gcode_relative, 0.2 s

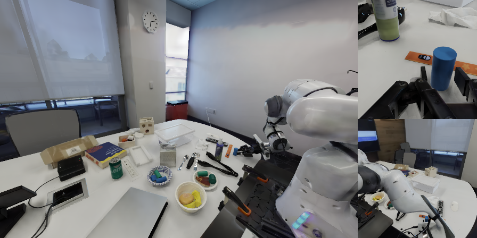R 371 -453 32, 76 55 -34, 59 -81 -2, 44. Camera 85 490 611, 68 -65 -34, -68 -73 4

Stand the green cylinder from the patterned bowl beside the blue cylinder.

G91 G1 X0.0 Y0.0 Z0.0 A0.0 B0.0 C0.0 S42.8
